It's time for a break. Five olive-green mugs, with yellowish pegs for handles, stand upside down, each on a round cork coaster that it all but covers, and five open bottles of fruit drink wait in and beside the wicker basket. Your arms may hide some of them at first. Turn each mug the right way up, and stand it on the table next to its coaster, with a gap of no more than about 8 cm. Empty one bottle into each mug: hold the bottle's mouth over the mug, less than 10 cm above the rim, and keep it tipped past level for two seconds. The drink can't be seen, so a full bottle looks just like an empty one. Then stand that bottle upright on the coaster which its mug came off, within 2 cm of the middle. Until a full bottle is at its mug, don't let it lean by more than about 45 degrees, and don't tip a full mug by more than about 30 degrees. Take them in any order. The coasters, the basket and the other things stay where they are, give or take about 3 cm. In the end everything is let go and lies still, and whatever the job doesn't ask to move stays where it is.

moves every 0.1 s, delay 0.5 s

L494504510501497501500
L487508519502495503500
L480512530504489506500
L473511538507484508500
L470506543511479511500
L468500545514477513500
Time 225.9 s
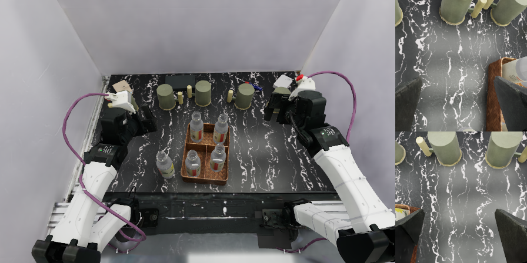C560 R573650363498547588600509498090 L447659358511544589596472501091

L467497545516475515500
L468495544517474515500
L468493543517473515500
L467492542517472515500
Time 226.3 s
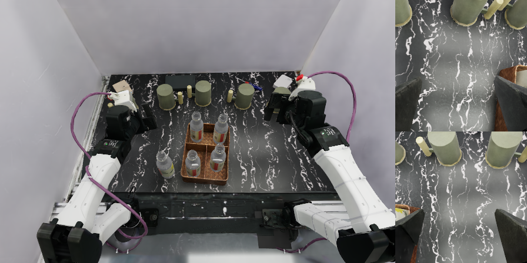C560 R573650363498547588600509498090 L442667365500546589597477512091

L467490540517471515500
L467487539517471515500
L468481540518471515500
L470475539519472514500
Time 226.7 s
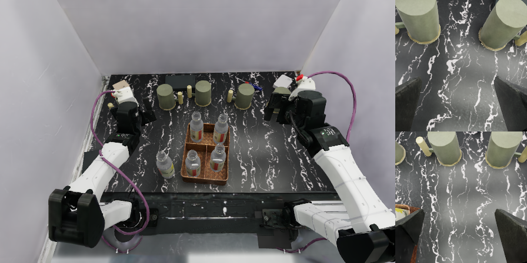C560 R573650363498547588600509498090 L434672378475538589594489531091

L477472529517478510500
L480475522515481508500
L483478517513484507500
L485481518512485506500
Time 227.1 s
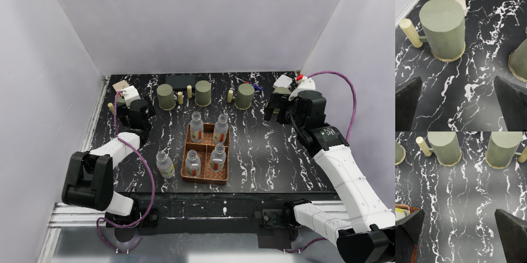C560 R573650363498547588600509498090 L426680388450527582585501552091

L486488515509487506500
L488488510507490505500
L490487508507492504500
L491487508506493503500
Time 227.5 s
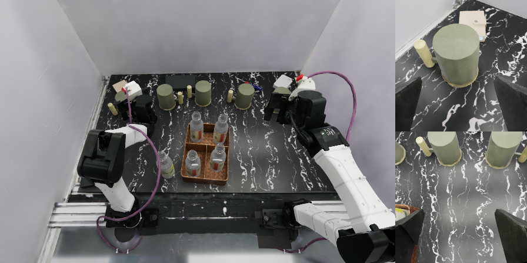C560 R573650363498547588600509498090 L420679396434513574575503566091

L491489509506493502500
L491492509505494502500
L490494508504494502500
L490493506504495502500
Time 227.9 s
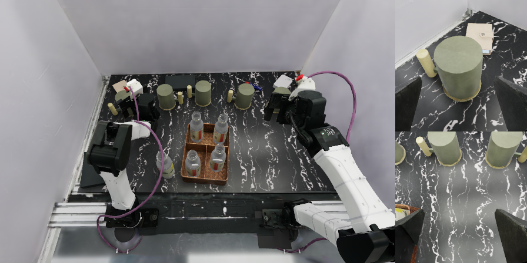C560 R573650363498547588600509498090 L418680399428507569569505572091

L492492505503495501500
L493490504503496501500
L495489504503497500500
L495491503503497501500
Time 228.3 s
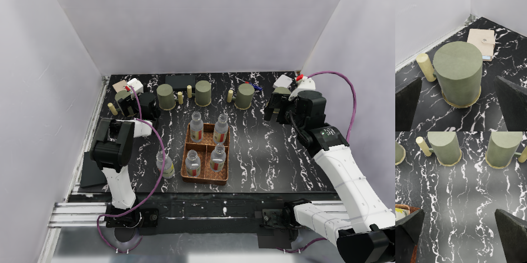C560 R573650363498547588600509498090 L417680401425504566567504575091

L495492503502498501500
L496493503502498500500
L497496501
L499498500
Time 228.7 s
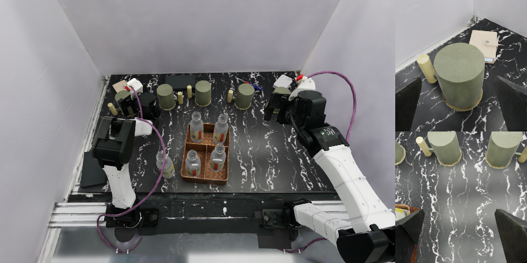C560 R573650363498547588600509498090 L416680402424503565565503576091

hold
hold
hold
L497510504
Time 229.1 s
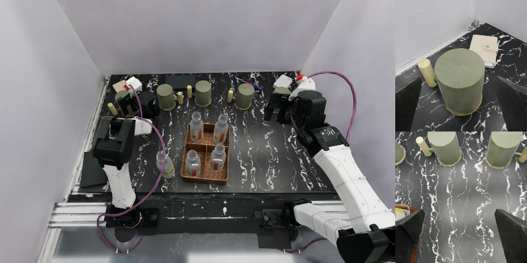C560 R573650363498547588600509498090 L415678403423501564564502577091

L494518509500499500500
L488526514
L486528516
L487521513
L490512512503502500500
L494505513504503500500
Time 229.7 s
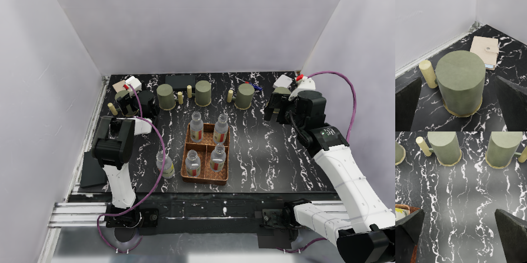C560 R573650363498547588600509498090 L414679403422502563563502578091

L495505513504503500500
L496506511503503500500
L498504509502503500500
L499503508501503500500
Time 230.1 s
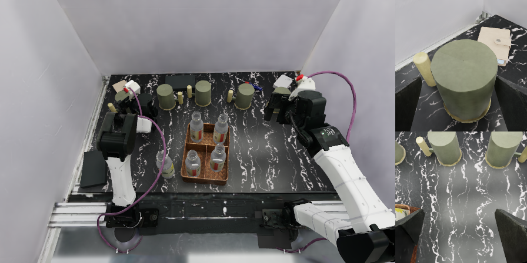C560 R573650363498547588600509498090 L409689406420503560560505580091

L499502508502503500500
L498504509502503500500
L497507508501503500500
L499505507501503500500
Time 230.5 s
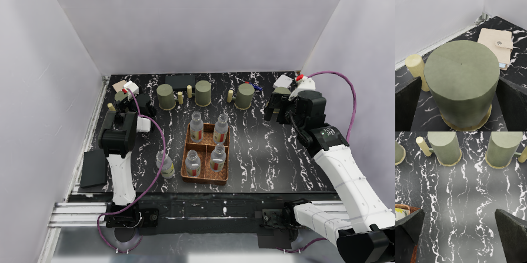C560 R573650363498547588600509498090 L406691408420502560560503580091

L501501506501503500500
L502498506502503500500
L503497505502503500500
L503498505502503500500
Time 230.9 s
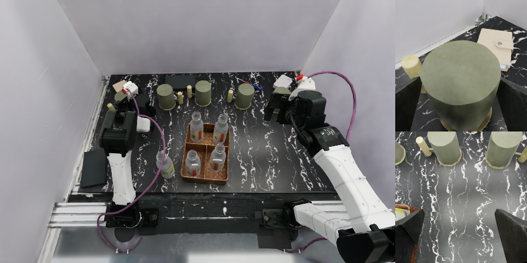C560 R573650363498547588600509498090 L405693409420502560560503580091

L503499505501503500500
L503499504501503500500
L502500503
hold
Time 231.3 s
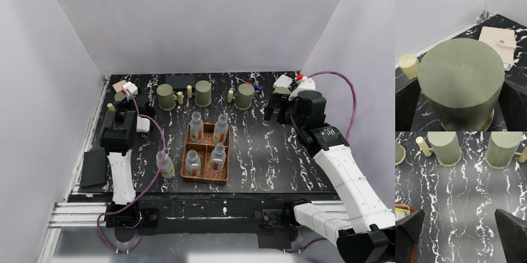C560 R573650363498547588600509498090 L405693409420502560560503580091

hold
hold
hold
hold
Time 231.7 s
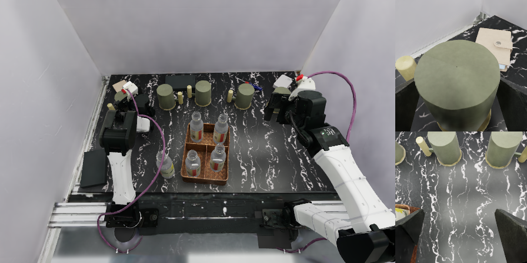C560 R573650363498547588600509498090 L405693410421502562562502579091

L499500499500500500460
L499500499500500500460
L499500499500500500460
L499500499500500500460
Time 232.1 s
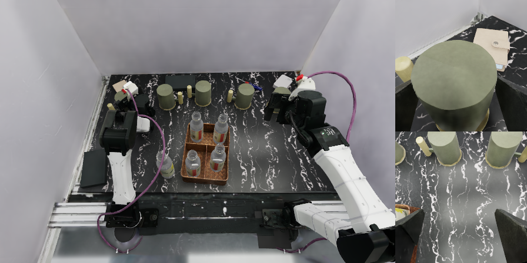C560 R573650363498547588600509498090 L406693411422502562562502578091

L499500499500500500460
L499500499500500500460
L500490499
L500479499
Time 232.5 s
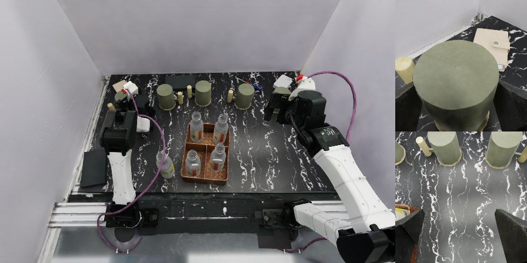C560 R573650363498547588600509498090 L406693411422501562562502578079

L500468498497502499490
L500458497494503499490
L500458493489508498490
L500462490486511497490
L501476487482514496490
L502492483478516496490
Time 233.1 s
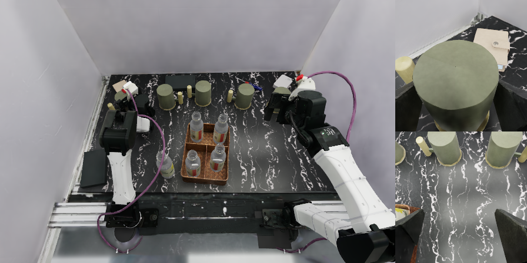C560 R573650363498547588600509498090 L406693411422502563563503578080

L504505480474517496490
L505509479473517496490
L505507478473517495490
L505504477474517496490
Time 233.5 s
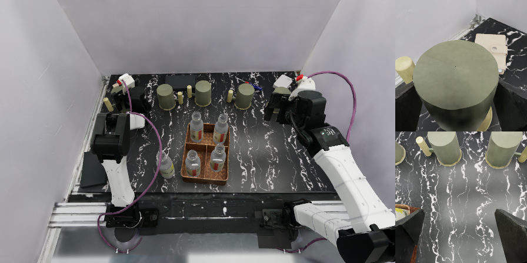C560 R573650363498547588600509498090 L404681410427510568569511572080

L505499478475517496490
L504494480477517497490
L505488483478518497490
L504487482479518497490
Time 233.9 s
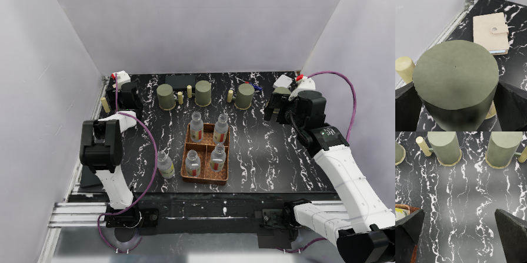C560 R573650363498547588600509498090 L404685405439531573579523557080

L504487481478518497490
L504488480478517497490
L504490479478517497490
L504492479477517497490
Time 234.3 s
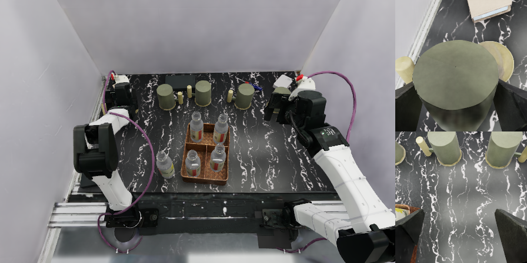C560 R573650363498547588600509498090 L404690399452553570588530537080

L504498477476518497490
L503504476474518497490
L504512475472518496490
L504515473471518496490
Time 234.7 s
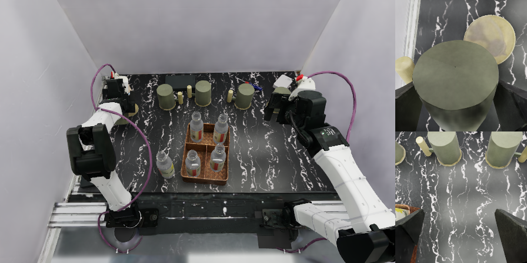C560 R573650363498547588600509498090 L404689395466569564594531516080

L504515472471518496490
L504512471471517496490
L504511471471517496490
L504511471471517496490
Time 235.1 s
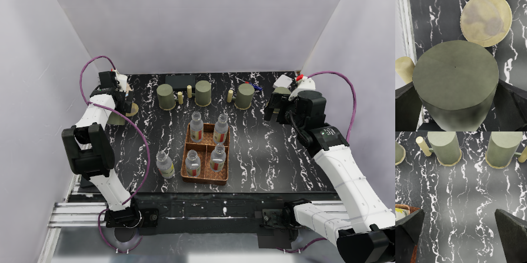C560 R573650363498547588600509498090 L404688392477581553595529497080

L504513469471518496490
L504514467470518496490
L504518469473516496490
L503521472475514496490
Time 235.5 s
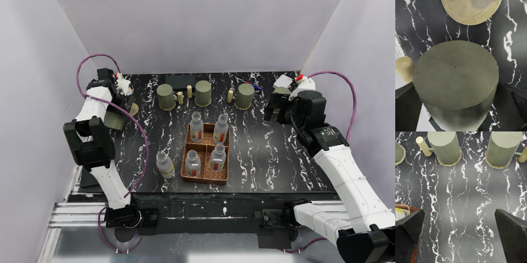C560 R573650363498547588600509498090 L404692388487593535595522476080

L504522475481510497490
L503521480487507498490
L503516484492504499490
L503513486494502499490
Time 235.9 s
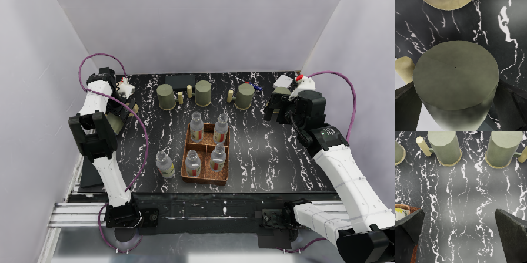C560 R573650363498547588600509498090 L404698384494599515590512458080

L502509488495502499514
L502505490496501499513
L502504490496501499512
L502503489496501499500
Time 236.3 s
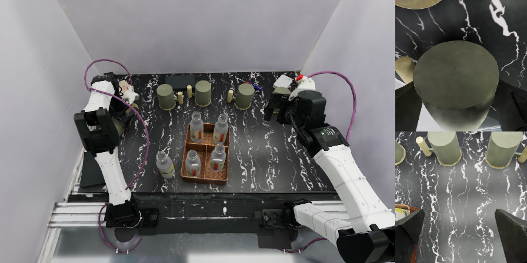C560 R573650363498547588600509498090 L404705381497600503587505451080

L503502488495501499500
L503502488495501499500
L503500489495501499500
L502497490502501500500
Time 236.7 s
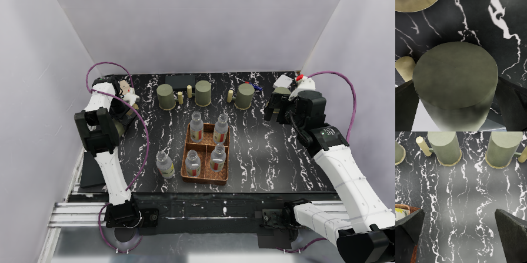C560 R573650363498547588600509498090 L404707381497600503587505451090

L502494492510501500500
L500491495518502500500
L496479507528502501500
L493474517535503500500
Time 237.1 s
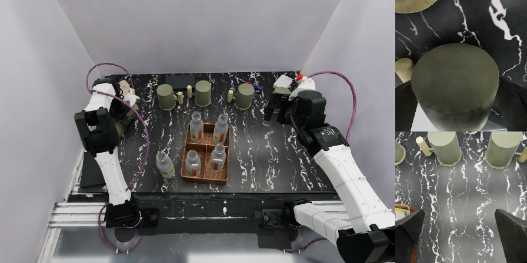C560 R573650363498547588600509498090 L404707380497600502587504450090

L491476520536503500500
L491481519535505497500
L491483519534505496500
L492484517534506493500
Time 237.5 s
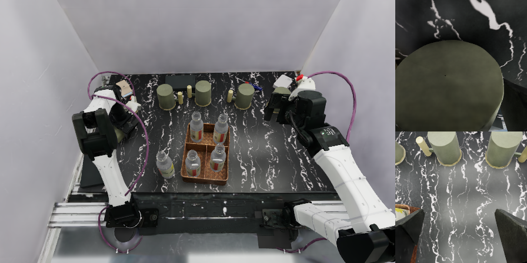C560 R573650363498547588600509498090 L405711371499600504586503449090

L493484515532507492500
L495484517526506494500
L497485517524506494500
L499486516524507493500
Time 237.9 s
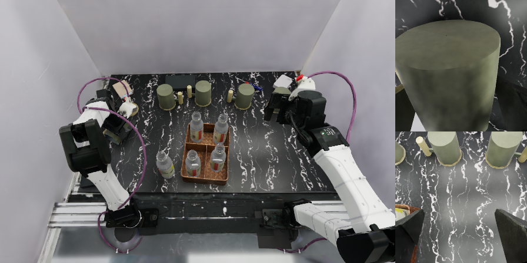C560 R573650363498547588600509498090 L403708369502596529586514450090

L500486514523507493500
L500487512524507491500
L500488511525507491500
L501488511525507491500
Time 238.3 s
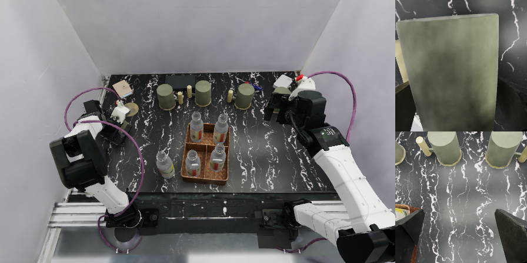C560 R573650363498547588600509498090 L401708368510587548586517451090

L503489511523507491500
L504489512517506493500
L505489511512505496500
L505490511509504498500
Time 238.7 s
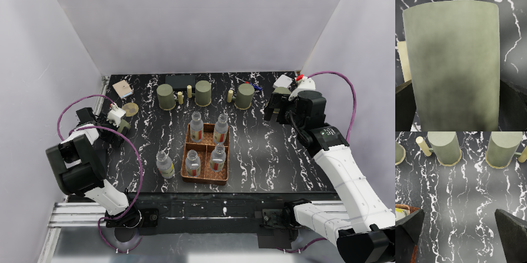C560 R573650363498547588600509498090 L400708368518577562585519451090

L504491510507503499500
L502492509506503500500
L501492509506502500500
L501493508505502500500
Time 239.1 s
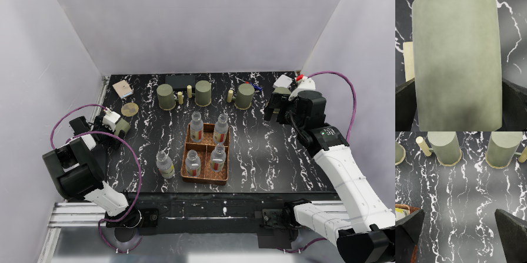C560 R573650363498547588600509498090 L400707369525565571585520452090

L500494506504501500500
L500497503
hold
hold
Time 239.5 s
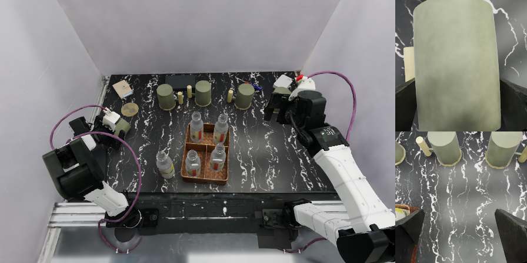C560 R573650363498547588600509498090 L400707370527563573585520451090

hold
hold
L498501496
L497501494
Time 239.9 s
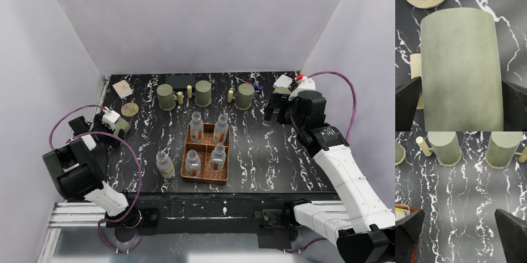C560 R573650363498547588600509498090 L401705371528560575584522450090

L496501492
L496501492
L498500493499500500460
L499499495499501501460
L500499496499501501460
L500499496499501501460
L500499496499501501460
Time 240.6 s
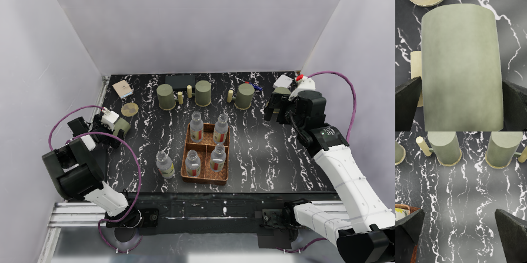C560 R573650363498547588600509498090 L400706370528560575585522451090

L500499496499501500460
L500488496
L500478497
L499469499496501505490
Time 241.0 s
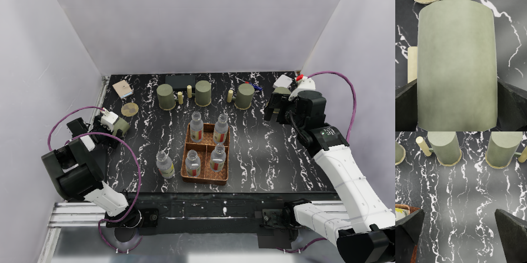C560 R573650363498547588600509498090 L399706370528560575585522451080

L496460506494504511490
L491460511493506519490
L490466512490507523490
L492477507486508525490
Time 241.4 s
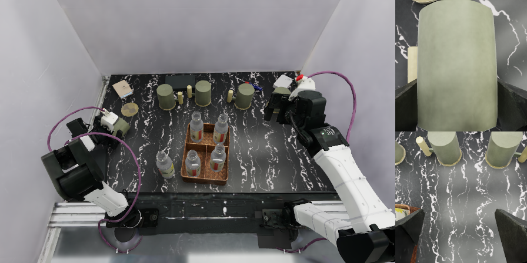C560 R573650363498547588600509498090 L400705368529561574584520450080

L491484504484508525490
L488487504483508526490
L486492505482508526490
L486497504481507526490
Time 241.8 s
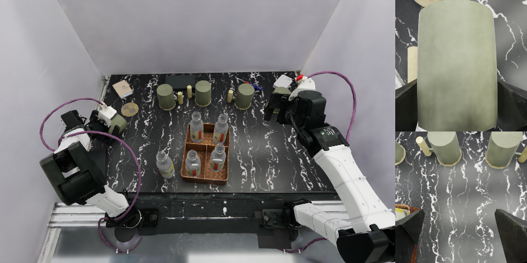C560 R573650363498547588600509498090 L398695371526567569579526445080

L486498504481507526490
L485496505481508526490
L484493506482508527490
L483493507482508527490
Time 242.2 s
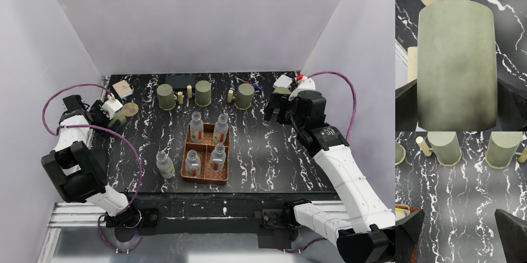C560 R573650363498547588600509498090 L397688373516580558567535434080

L484493506482508527490
L484494505481508527490
L483494506481508527490
L483494506481509527490
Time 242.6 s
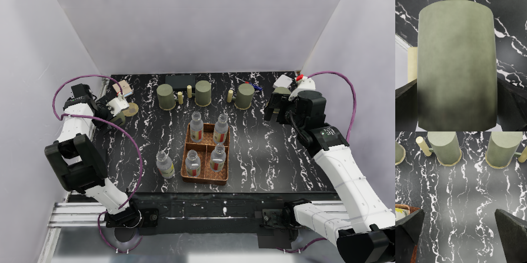C560 R573650363498547588600509498090 L396687375504590543552535422080

L483493506481509527490
L483493505481509527490
L484493505481509527490
L484495505481510528490
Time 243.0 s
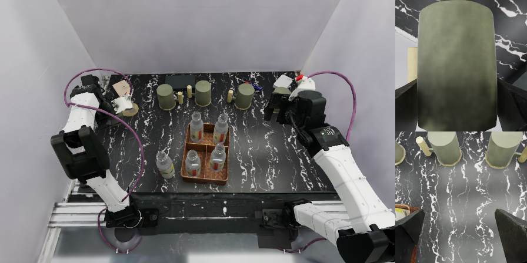C560 R573650363498547588600509498090 L393686378489595529537532413080

L484496506481510528490
L484499506481510528490
L484500507481510528490
L485505506484509526490
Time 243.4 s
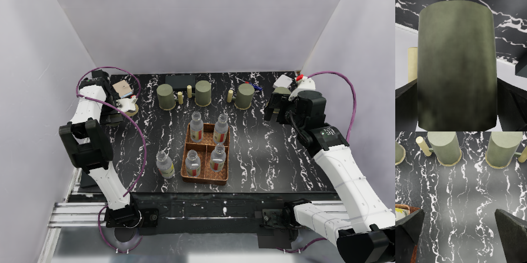C560 R573650363498547588600509498090 L391686380473595516522523405080

L487508505487507523490
L489507505490505519490
L491508503493503516490
L493510502495502513490
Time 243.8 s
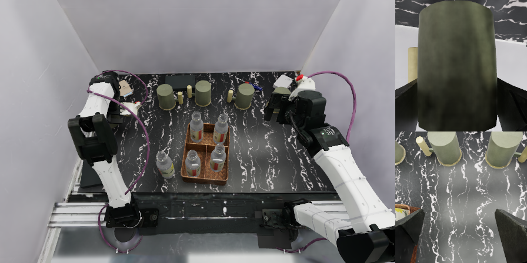C560 R573650363498547588600509498090 L389689382458590505509510401080

L494510501496502511490
L495509501497501510490
L496505502498501509490
L496506502498500509490
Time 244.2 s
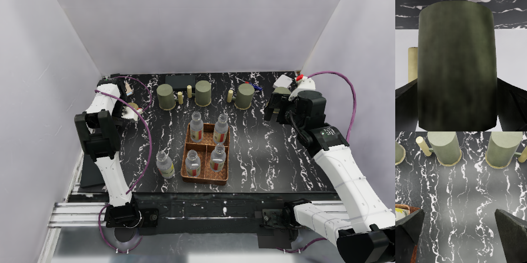C560 R573650363498547588600509498090 L387692383448585500502501400080

L496507501497500509490
L496508501497500509490
L496507500497500509514
L496504500497500509512
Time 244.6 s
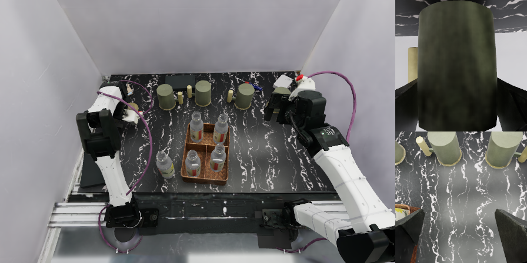C560 R573650363498547588600509498090 L387695383446584500501500400080

L496501500497500509511
L496500500497500509500
L497501500497501508500
L498501499496501508500
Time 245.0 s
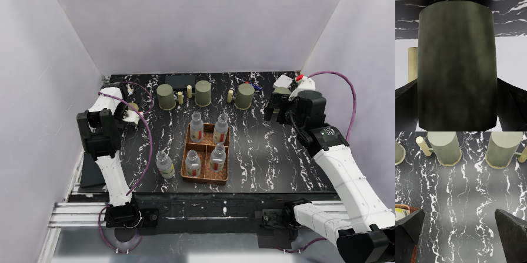C560 R573650363498547588600509498090 L387697383446584500501500400080

L498502499496501507500
L498502498497500505500
L498501498498500503500
L498499498
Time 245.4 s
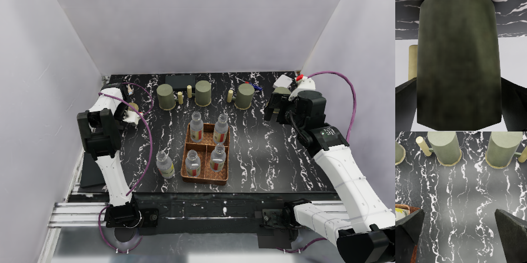C560 R573650363498547588600509498090 L386697383445583500501501400090

L498498499
hold
hold
hold
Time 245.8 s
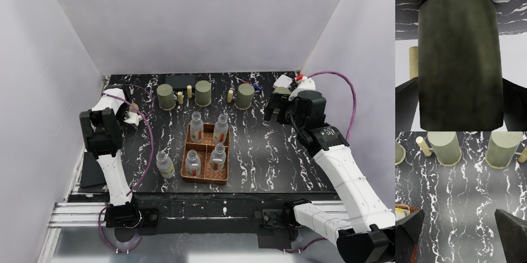C560 R573650363498547588600509498090 L386698383440580498500498400090

L500487500
L500475500
L500460500
L500447502
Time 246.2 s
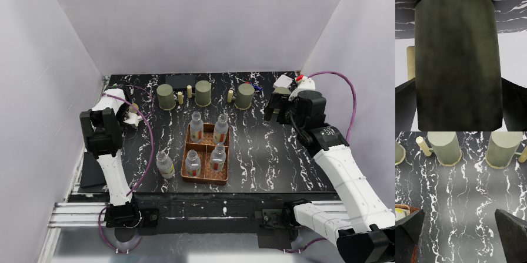C560 R573650363498547588600509498090 L386698383440580498500497400090

L505446503505498494500
L511451501508496489500
L520464500511494482500
L527476499514492477500
L533484500516491474500
L536485502518490473500
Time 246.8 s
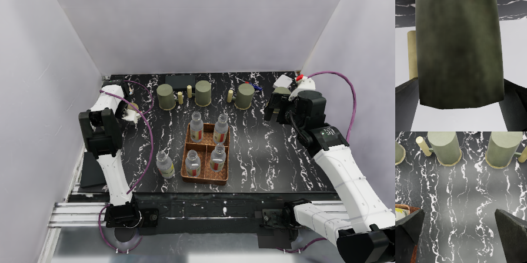C560 R573650363498547588600509498090 L385689385440580498500498400090

L538482505520489472500
L540478508522489471500
L541476510523489471500
L542477512523489471500
